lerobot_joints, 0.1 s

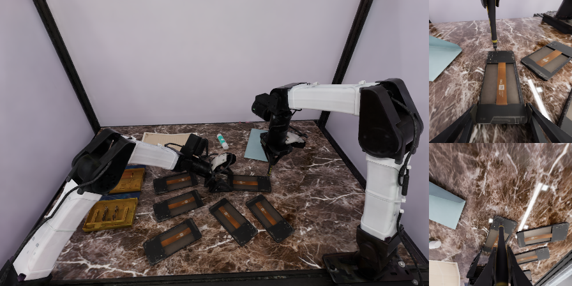R joints 30 110 90 -70 1 106, 326 -243 109, 0 -1 -100, -99 -17 0, 15. L joints -45 146 102 -1 45 36, 336 -102 13, -15 -85 -51, -99 17 0, 73. Camera -183 1 622, 77 -7 -63, -10 -99 -1
{"right_j1.pos": 30.4, "right_j2.pos": 109.9, "right_j3.pos": 89.5, "right_j4.pos": -69.7, "right_j5.pos": 1.2, "right_j6.pos": 106.1, "right_grip.pos": 16, "left_j1.pos": -44.8, "left_j2.pos": 146.2, "left_j3.pos": 101.7, "left_j4.pos": -1.5, "left_j5.pos": 45.0, "left_j6.pos": 36.1, "left_grip.pos": 77}

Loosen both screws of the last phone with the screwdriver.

{"right_j1.pos": 30.4, "right_j2.pos": 108.5, "right_j3.pos": 89.2, "right_j4.pos": -70.0, "right_j5.pos": 0.9, "right_j6.pos": 106.3, "right_grip.pos": 0, "left_j1.pos": -44.6, "left_j2.pos": 146.1, "left_j3.pos": 101.7, "left_j4.pos": -1.8, "left_j5.pos": 44.8, "left_j6.pos": 36.1, "left_grip.pos": 66}
